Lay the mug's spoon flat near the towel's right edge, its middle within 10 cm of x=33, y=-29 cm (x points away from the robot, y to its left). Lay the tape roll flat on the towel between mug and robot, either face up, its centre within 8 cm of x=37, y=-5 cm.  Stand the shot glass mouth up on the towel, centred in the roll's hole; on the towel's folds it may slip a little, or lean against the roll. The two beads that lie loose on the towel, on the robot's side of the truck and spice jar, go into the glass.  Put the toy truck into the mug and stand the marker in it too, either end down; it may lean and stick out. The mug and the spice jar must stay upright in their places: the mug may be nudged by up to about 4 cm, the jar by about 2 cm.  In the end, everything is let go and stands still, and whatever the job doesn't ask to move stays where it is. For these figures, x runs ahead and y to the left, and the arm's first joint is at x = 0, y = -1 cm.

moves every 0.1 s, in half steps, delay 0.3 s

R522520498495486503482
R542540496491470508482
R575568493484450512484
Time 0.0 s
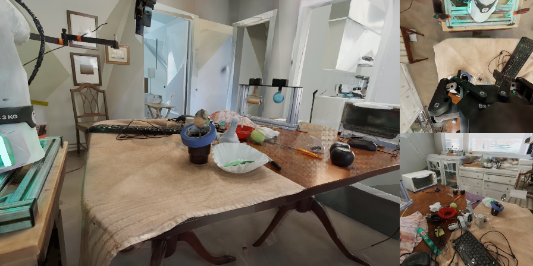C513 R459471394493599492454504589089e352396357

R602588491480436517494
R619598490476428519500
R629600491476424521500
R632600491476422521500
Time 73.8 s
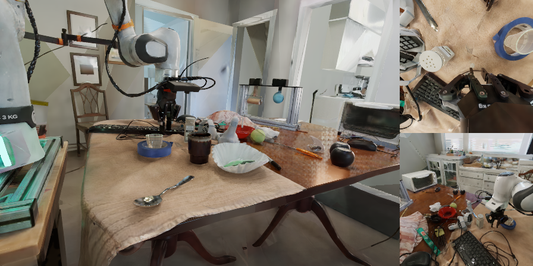C513 R468546441500600500438500422029e408396390

R523540503
R524534505
R524532505
R524532505
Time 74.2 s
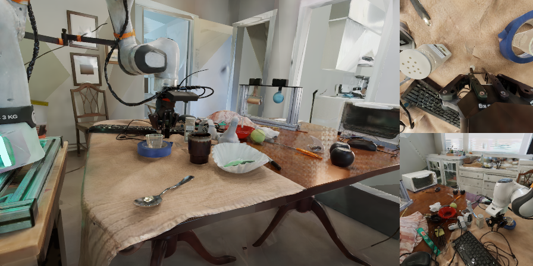C513 R467554441499600500439499421029e413399393

R522534506
R522530506
R522526506
R519522505
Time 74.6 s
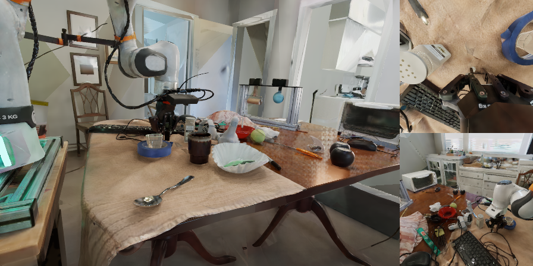C513 R467556441499600500439499420029e415400394

R518520503
R514518504
R509512504
R506512503
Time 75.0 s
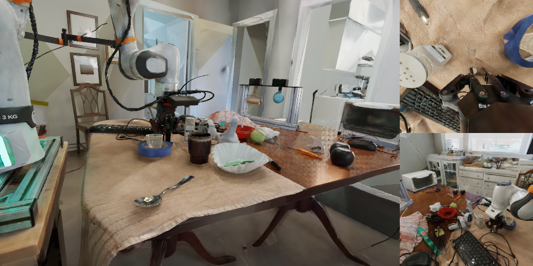C513 R468558441499600500440500420029e416401395

R504512502
R503512501
R501512502
R501512502
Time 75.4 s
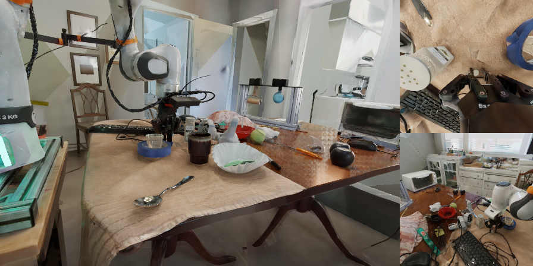C513 R469558441500600500441500419029e417402395

R500512500500502500471
R500512500500502500471
R500512500500502500474
R498512501498502501484
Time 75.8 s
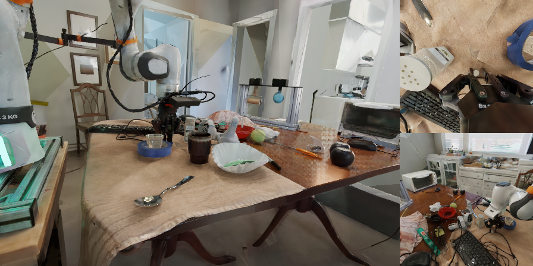C513 R470558441500600500441501419028e417402395

R498512501498502501484
R498512501498502501484
R498512501
R498512501
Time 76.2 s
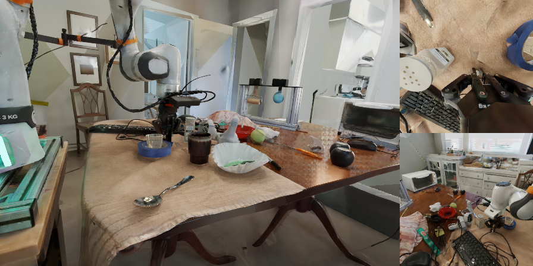C513 R470558441501600500441501419016e417402395

R498512501
R498512501
R498512501
R498512501
R496478498
R495444491
R495402480
R490362467498504501490
R480356431497514499490
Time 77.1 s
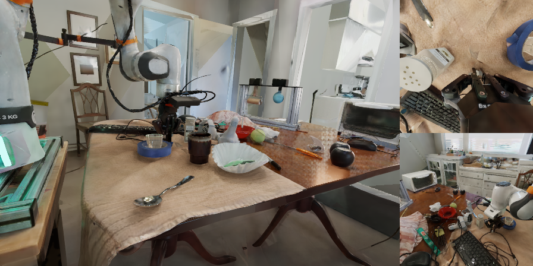C513 R470558441501600500441501420016e416401395

R466368395499522498490
R450412357496532498490
R442450335496540498490
R441476345496540498490
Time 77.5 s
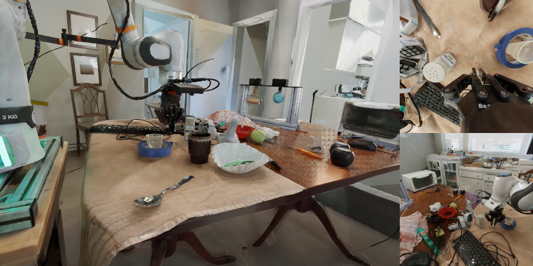C513 R473545437502600499437500422016e409396389

R447486364495536496490
R461484414497524495490
R471482455500514496490
R478480483501506495490
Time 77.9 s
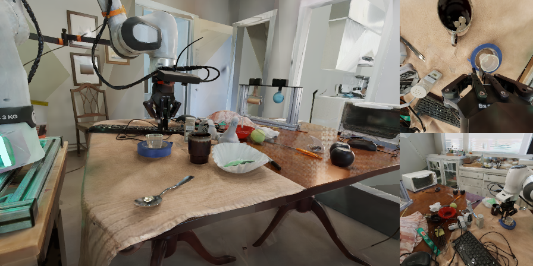C513 R469539415502600496424499435016e397391379

R484480493
R487482494
R487482494
R490484494
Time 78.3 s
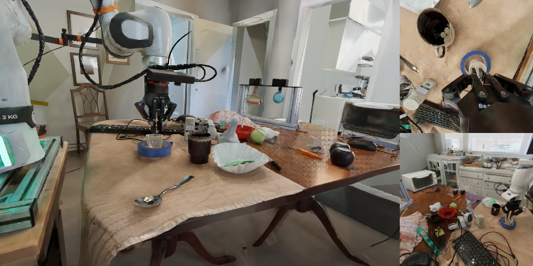C513 R467539408503600494419499441016e392390376

R491486496
R495490499
R497496499
hold
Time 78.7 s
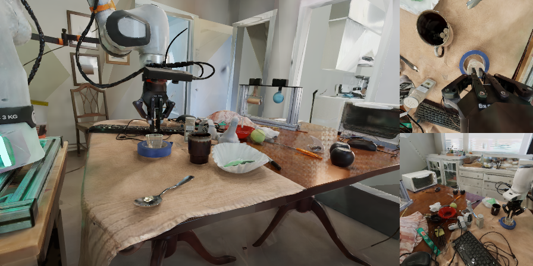C513 R465538407504600495419500441016e390390375

hold
R503504501
R503504501
R503504501
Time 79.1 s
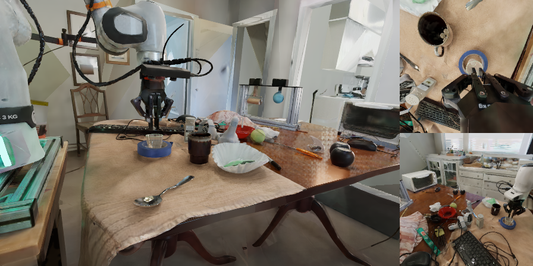C513 R465537407505600495419501441016e387389374

R503504501
R503504501
R503504501
R503502501
R504502502
R505500501
R504500502
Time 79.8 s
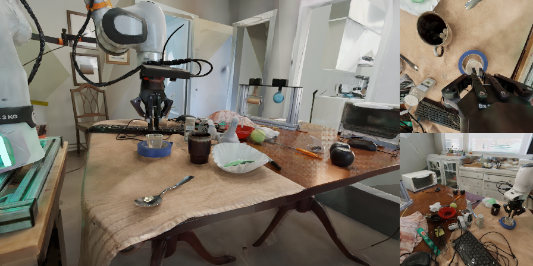C513 R464537407505600495419501441016e388389375

hold
hold
hold
hold
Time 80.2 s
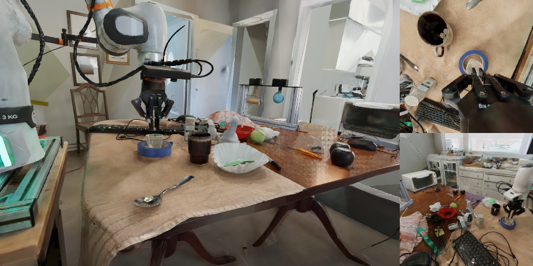C513 R465537407505600495419501441016e389389375

hold
R500508500
R500518500498500501490
R500524500
R503528501
R505528501
R506528503
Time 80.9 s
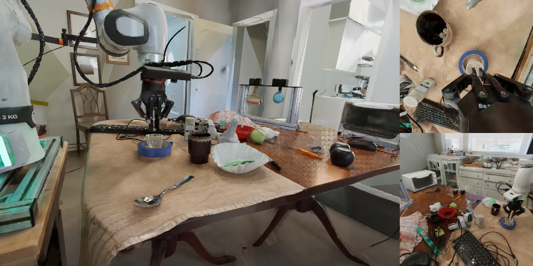C513 R465538407504600494419500441016e390390375

R506520503
R506512503
R506506503
R506502503
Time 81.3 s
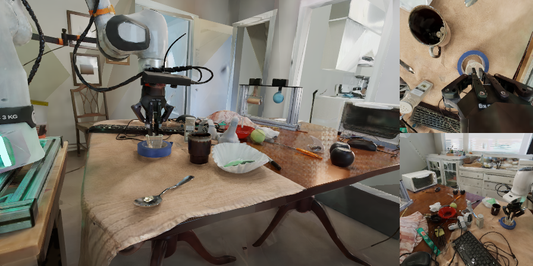C513 R464542406503600493419499441016e393390377

R505502504
R505502504
hold
hold
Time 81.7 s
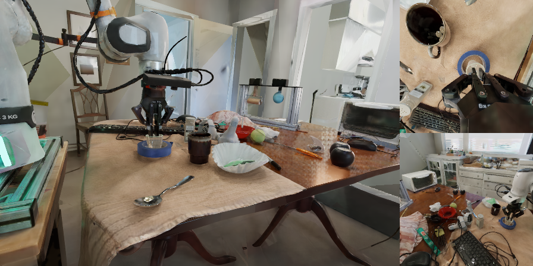C513 R465543407503600493419499441016e395391377

hold
hold
hold
hold
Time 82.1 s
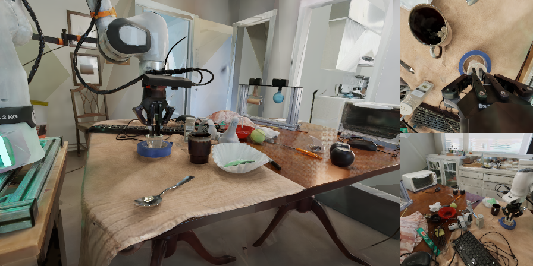C513 R466543407504600494419500441016e395391377

R497498499500500500514
R497498499
R497500499
R497500499500500500495
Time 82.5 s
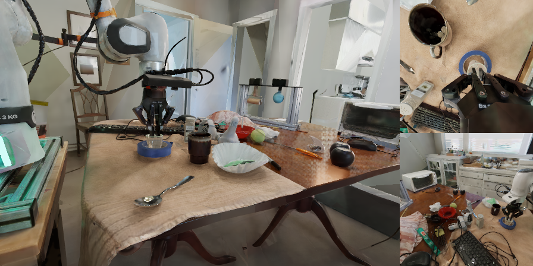C513 R466543407504600494419500441016e395391377

R494504494498502501490
R493506492499502503491
R498502497
hold
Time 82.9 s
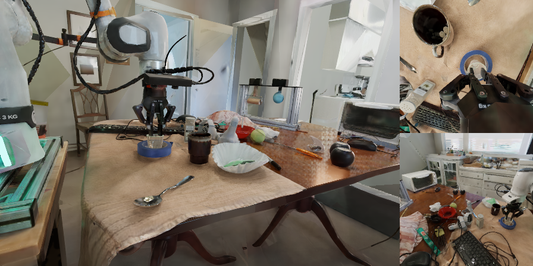C513 R466543408505600494419501441023e395391377

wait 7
R502468503
R500440504
R543420502506504503500
R583410499513508506500
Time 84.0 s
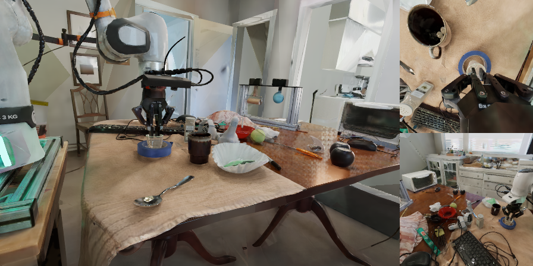C513 R465543407504600494418500442018e395391377

R627418495521514511500
R656436493523518515500
R674458495525520518500
R685480498526520520500
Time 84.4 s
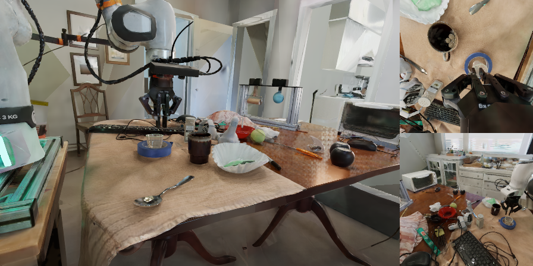C513 R473533407503600498416502446018e392390375

R692508498526520520500
R696526498527520521500
R696550498527520521500
R697566499528520520500
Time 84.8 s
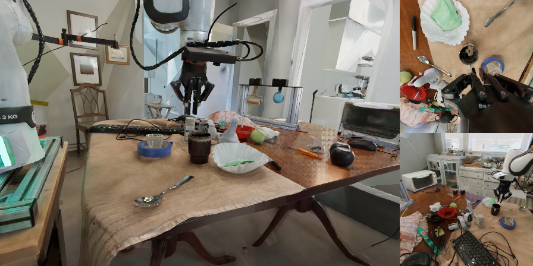C513 R497522405499599512409504458018e402392376

R694584501528520520500
R693598504530520519500
R690606506529520518500
R687608510531518517500
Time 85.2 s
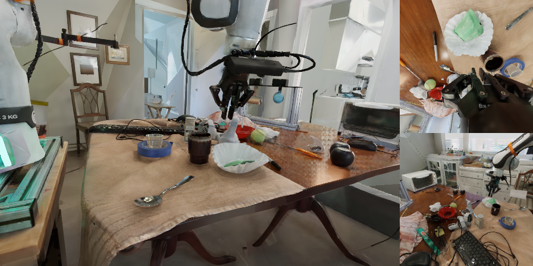C513 R524525403494596527404502472018e425403379

R664596510528516516500
R644582512524516514500
R608548513516512507500
R574522514509508504500
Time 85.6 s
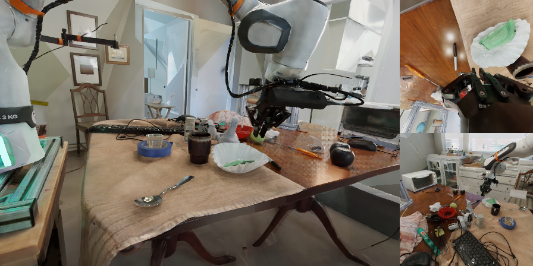C513 R549538402490591540402497482018e447424377

R540508516506504503500
R519504517505504504500
R508506514505504504500
R501510509503504505500
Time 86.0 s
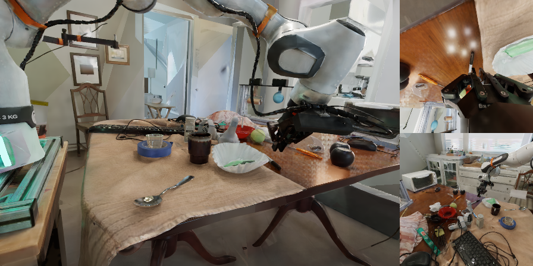C513 R563545401489588547401495487018e457444374

R499512505503502505500
R499510503
R500506500
hold
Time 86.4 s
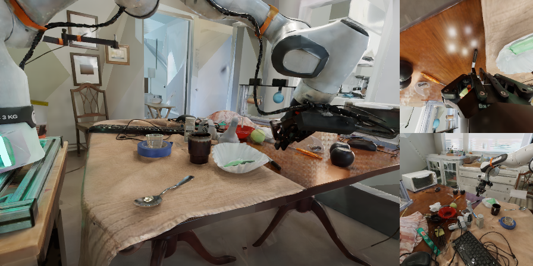C513 R564545403489587548401494488018e458448374

hold
R498496501
R498496501
hold
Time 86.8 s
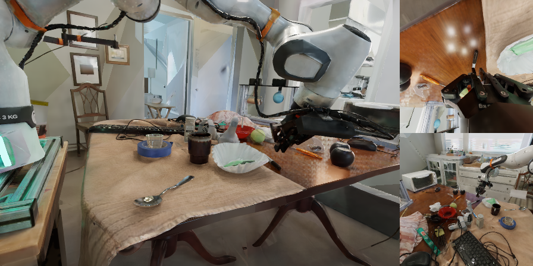C513 R565546403488587549401493488018e459450373

hold
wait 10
R493518509500502500512
R491536519500502500512
R490552527500504500510
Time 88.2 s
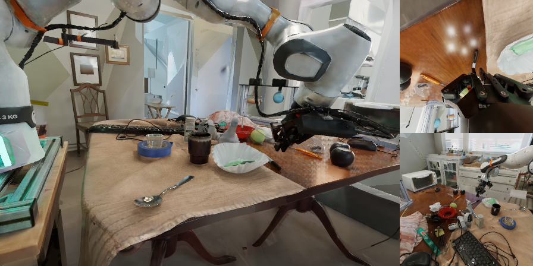C513 R565546403488587549401493488018e459450373

R496560533
R501560532
R506558529500504496500
R509548523500504496500
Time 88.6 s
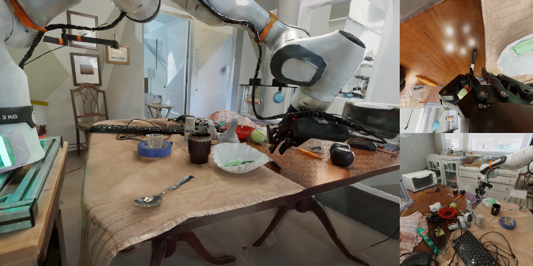C513 R562550405487586549401492488030e459450374

R512540516501504495500
R513528511501504495500
R516520507501504495500
R515514505501504495500
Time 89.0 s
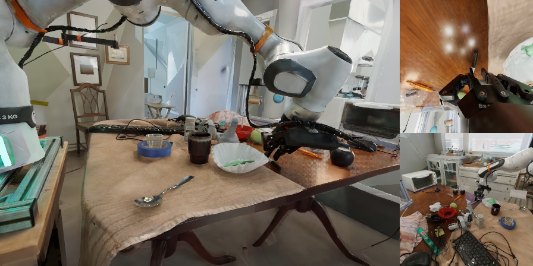C513 R561556409486587548401491488030e460452376

R516512504501504495500
R515512505501504495500
R515512505501504495500
R512512505
R506510503
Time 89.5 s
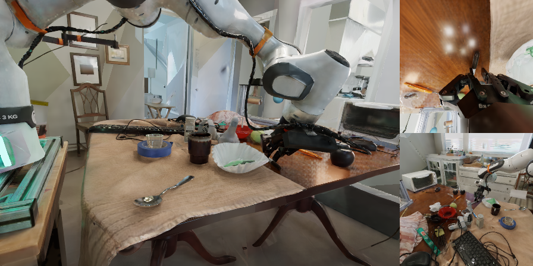C513 R561557410487587548401491488030e460453376

R503506501
hold
hold
hold
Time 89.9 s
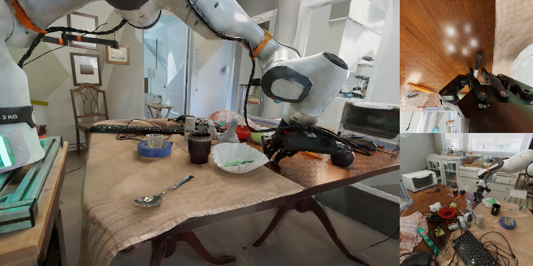C513 R562559410489587548401493490030e460453376

hold
R500500500500498500470
R500500500500498500470
R500500500500498500472
R500500500500498500482
